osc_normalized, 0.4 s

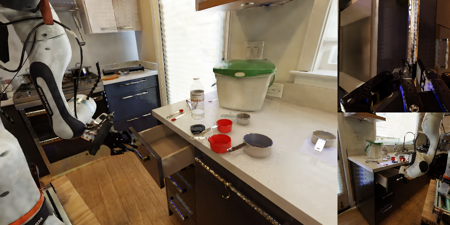R 397 94 -77, 61 -49 -62, -64 15 -75, 17. Camera 80 -479 372, 64 65 -41, 69 -72 -8

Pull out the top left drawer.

[-0.291, 0.075, 0.000, -0.008, -0.005, 0.001, 1.00]
